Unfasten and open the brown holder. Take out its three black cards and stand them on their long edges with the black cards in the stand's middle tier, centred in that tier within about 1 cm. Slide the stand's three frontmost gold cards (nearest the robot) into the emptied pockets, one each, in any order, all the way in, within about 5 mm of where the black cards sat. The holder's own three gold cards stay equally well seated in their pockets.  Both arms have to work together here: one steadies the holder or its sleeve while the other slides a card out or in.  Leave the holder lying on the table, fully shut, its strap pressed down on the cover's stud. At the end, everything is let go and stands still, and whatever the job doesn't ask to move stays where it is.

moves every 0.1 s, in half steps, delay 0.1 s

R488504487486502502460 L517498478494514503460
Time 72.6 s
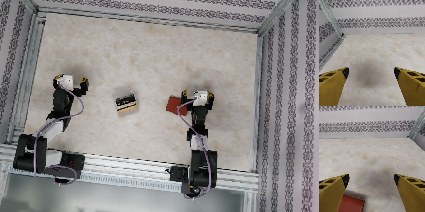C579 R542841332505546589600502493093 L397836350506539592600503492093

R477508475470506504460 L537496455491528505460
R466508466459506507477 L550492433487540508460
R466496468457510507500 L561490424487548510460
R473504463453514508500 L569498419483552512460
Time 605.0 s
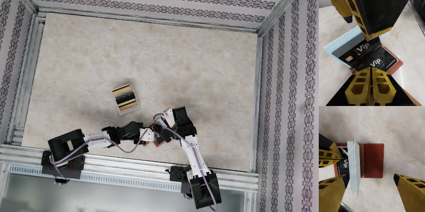C579 R515849292483597517578503562093 L493857288579560509500516401000

R507502505 L488520497497500508500
R507502505 L488520497497500508500
R496502500 L488520497497500508500
R487502493 L488520497497500508500
R476502489 L488520497497500508500
R472504485 L488520497497500508500
R474502485 L488518497497500508500
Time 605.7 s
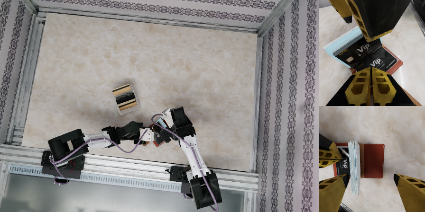C579 R514849292486597518578500563093 L493857288579560509500516401000

R478510483498506504500 L488520497497500508500
R481512480495506507500 L488520497497500508500
R483512480495504507500 L488520497497500508500
R485512478495502507500 L488518497497500508500
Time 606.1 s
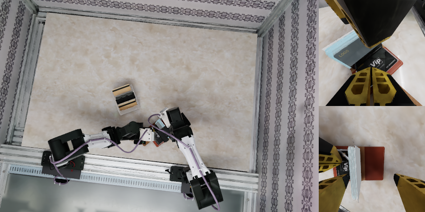C579 R513849292488597521579497562093 L493857288579560509500516401000

R485512478495502507500 L488518497497500508500
R487512477495502507500 L488520497497500508500
R487510477495500507500 L488520497497500508500
R489508479495500505500 L488520497497500508500
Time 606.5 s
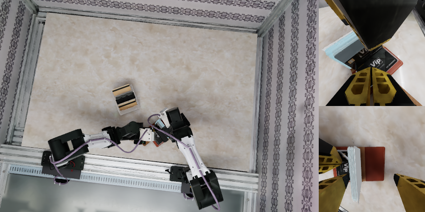C579 R512850292487597521579497561093 L493857288579560509500516401000

R490502481495500505500 L488518497497500508500
R492500487495500505500 L486518498497500508500
R497498490 L486518498497500508500
R499500490 L486518498497500510500
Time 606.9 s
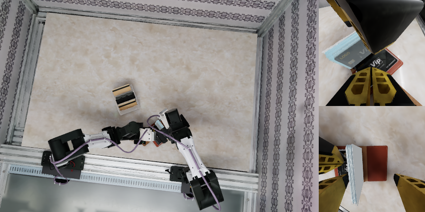C579 R512850291487597521580498560093 L493857288579560509500516401000

R499500490 L488518497497500508500
R499502490 L488518497497500508500
R499502490 L488516497497500508500
R501502492 L488518497497500508500
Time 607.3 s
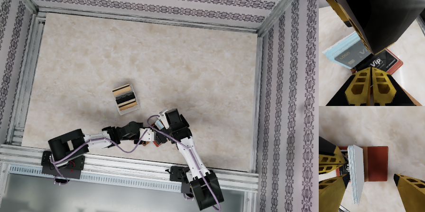C579 R511850291485597521580499560093 L493857288579560509500516401000

R501502494 L488518497497500508500
R502502496 L490516499497500508500
L490516499499500508500
L490514499499500508500
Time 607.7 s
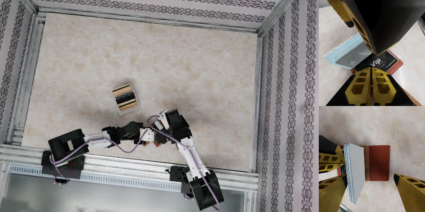C579 R511850290485597519580500560093 L493857288579560509500516401000

L490514499497500508500
L490514497497500506500
R500506504502498498500 L490514497497500506500
R501510508 L490514499499500508500
R501516510 L490514499499500508500
R501520512502498498500 L490516499497500508500
R500522514 L490514499497500506500
R498520520506496499500 L490514497497500506500
